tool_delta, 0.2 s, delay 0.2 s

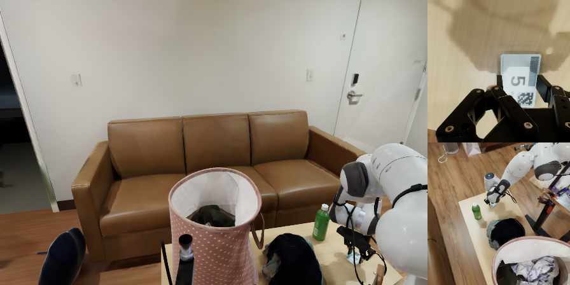R 678 935 850, 2 100 0, -45 1 89, 52. Camera 953, 0 37 93, 100 0 0

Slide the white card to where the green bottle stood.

R529454480499503499460
